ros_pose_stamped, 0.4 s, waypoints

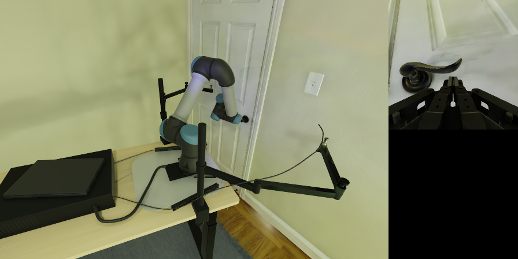R 501 -511 27, 37 -64 -67, 93 32 20, 1. Camera -810 220 752, 82 -24 -52, -28 -96 0
pose: {position: {x: 0.5012, y: -0.5114, z: 0.0268}, orientation: {x: 0.562, y: 0.720, z: -0.154, w: 0.376}}
gripper: {position: 0.0013}

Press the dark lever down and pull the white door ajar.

pose: {position: {x: 0.5094, y: -0.5366, z: 0.0124}, orientation: {x: 0.592, y: 0.639, z: -0.240, w: 0.429}}
gripper: {position: 0.0001}
